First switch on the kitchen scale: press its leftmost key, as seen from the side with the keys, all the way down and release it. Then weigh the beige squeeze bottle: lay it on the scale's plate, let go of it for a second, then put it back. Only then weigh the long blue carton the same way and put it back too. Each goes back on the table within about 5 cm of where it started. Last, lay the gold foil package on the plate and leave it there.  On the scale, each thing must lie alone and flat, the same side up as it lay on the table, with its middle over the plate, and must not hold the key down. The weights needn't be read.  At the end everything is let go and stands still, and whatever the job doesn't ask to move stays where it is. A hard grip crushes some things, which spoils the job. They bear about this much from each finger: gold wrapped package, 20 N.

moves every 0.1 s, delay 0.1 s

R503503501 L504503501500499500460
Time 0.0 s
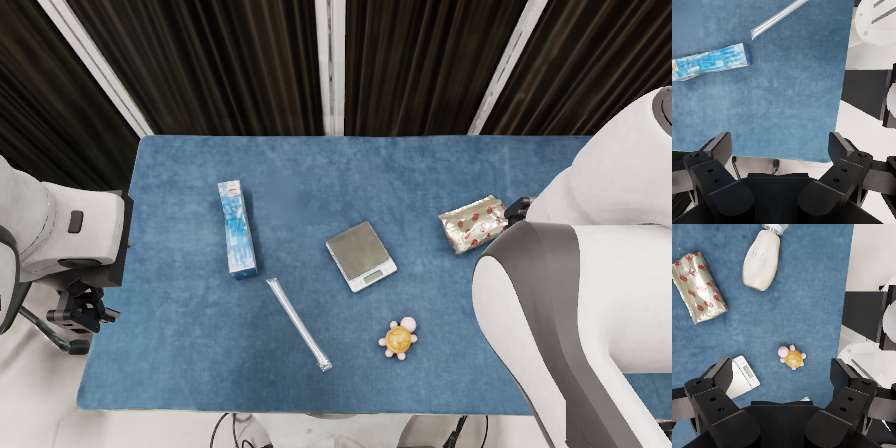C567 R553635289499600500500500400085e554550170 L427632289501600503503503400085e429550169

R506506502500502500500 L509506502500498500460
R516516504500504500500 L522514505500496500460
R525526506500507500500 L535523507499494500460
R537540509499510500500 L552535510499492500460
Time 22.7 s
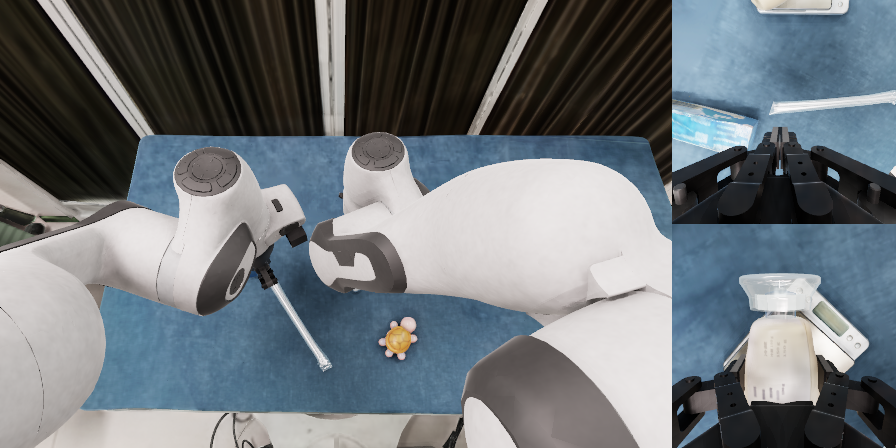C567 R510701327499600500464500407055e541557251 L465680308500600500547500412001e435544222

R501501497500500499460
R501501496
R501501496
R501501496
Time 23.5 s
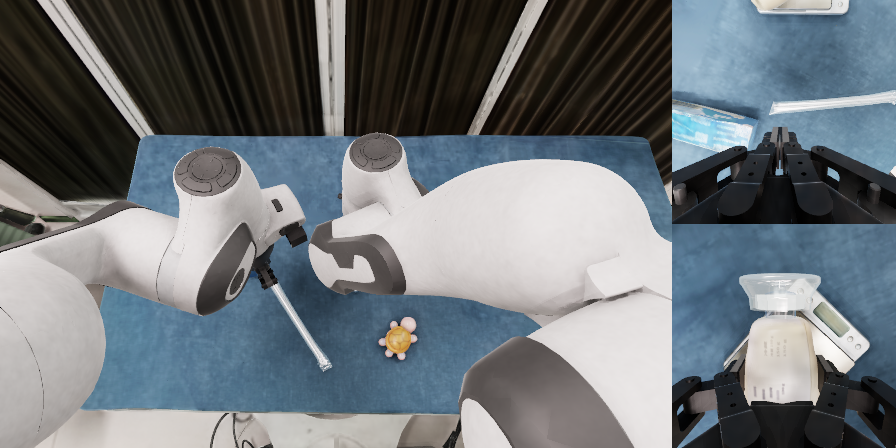C567 R510701327500600501465501406055e541557251 L465680308500600500547500412001e435544222

R501500497
R501494497
R501488497
R502471496
R503455496
R511447495
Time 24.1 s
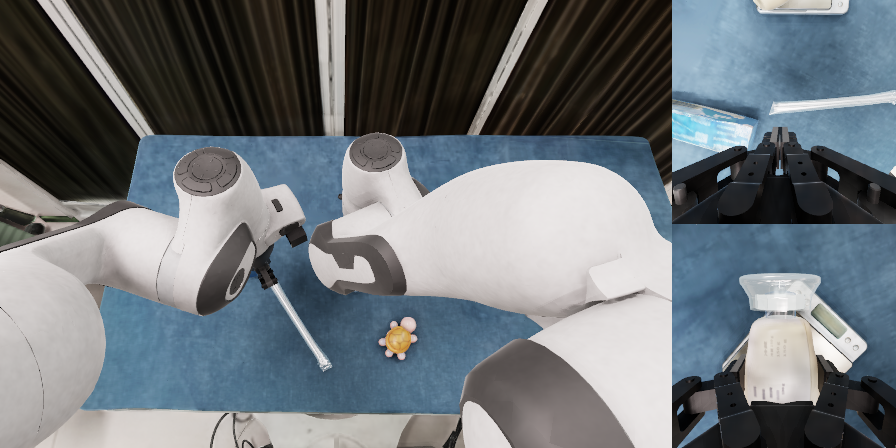C567 R511700326501600499465500407055e541556249 L465680308500600500547500412001e435544222

R519443494
R535453488
R550467482
R566478476500499503490
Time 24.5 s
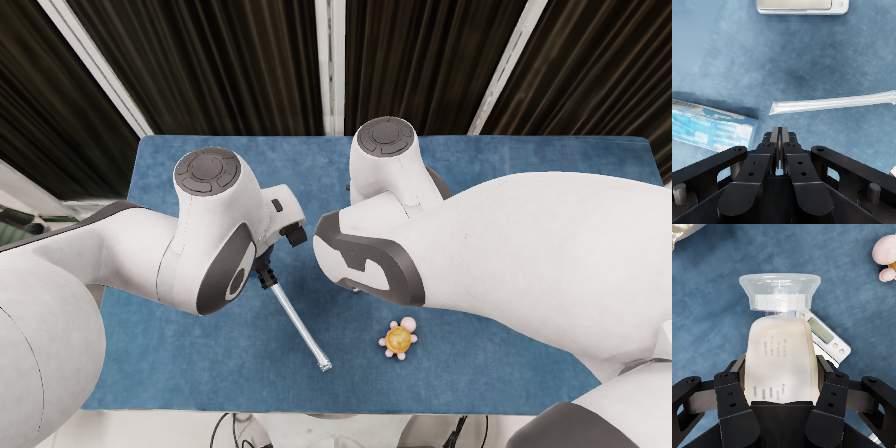C567 R517690324503600500464501407055e544551241 L465680308500600500547500412001e435544222

R576484472500499504490
R581486472501499504490
R582485472503498504490
R581484473504498504490 L499500502500503500540
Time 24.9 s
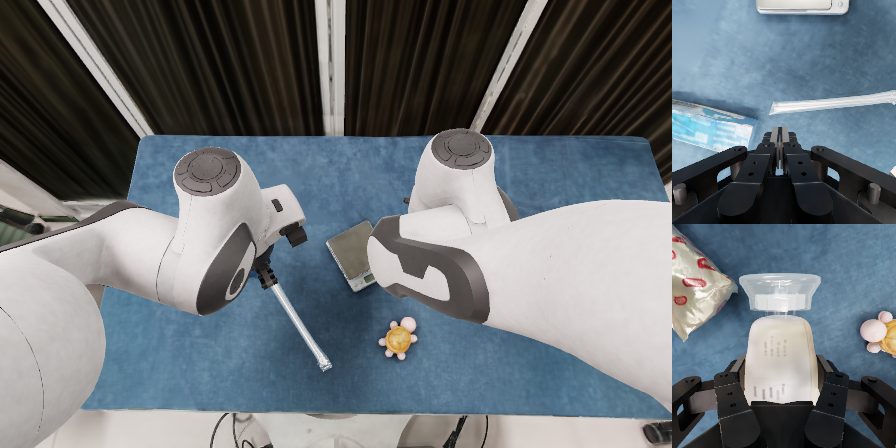C567 R540689316503600497463498407055e550547234 L465680308500600500547500412001e435544222

R579483473504498503490 L498500504500507500540
R578485474504499503490 L494500509500516500540
R577486475504499503490 L491500514500524500540
R571493479504498503490 L488500522500534499540
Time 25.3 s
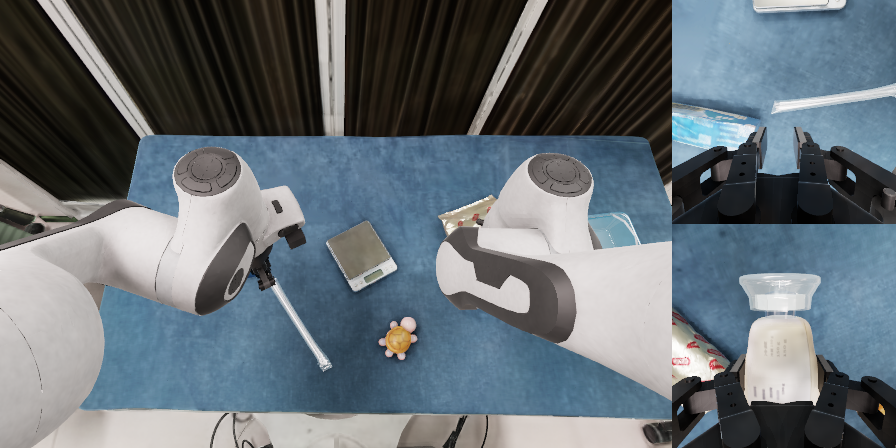C567 R563689307502600496463497407055e555545227 L464680308499600500543500410025e435544222

R565499482504498502490 L486501527499541499528
R550508488504498502490 L484502531499546499516
R538516493504498502490 L483504533498548499505
R523523500503498502490 L483506534498549499500
